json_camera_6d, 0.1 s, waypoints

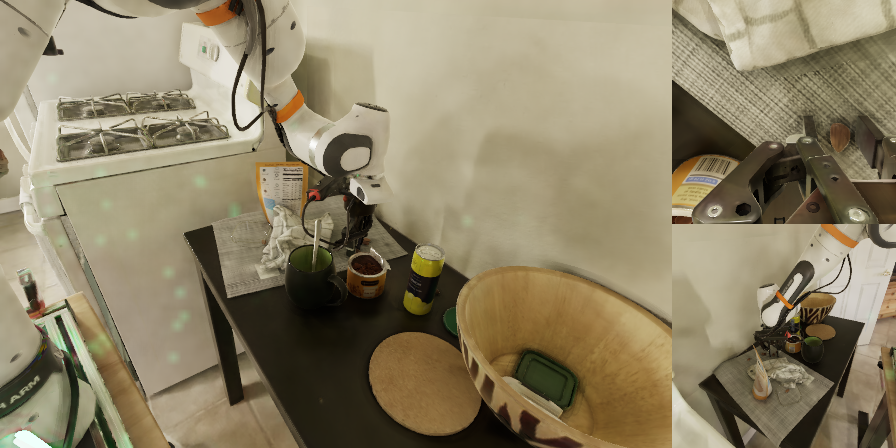R 44 61 850, -8 85 53, 41 -45 79, 35. Camera 519, 5 -84 -53
{"arm": {"position": [0.044, 0.061, 0.850], "rotation": [-0.908, -0.281, 0.311, 0.411, -0.453, 0.791], "gripper": 0.035}}

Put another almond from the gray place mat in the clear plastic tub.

{"arm": {"position": [0.047, 0.061, 0.852], "rotation": [-0.903, -0.262, 0.340, 0.427, -0.462, 0.778], "gripper": 0.035}}
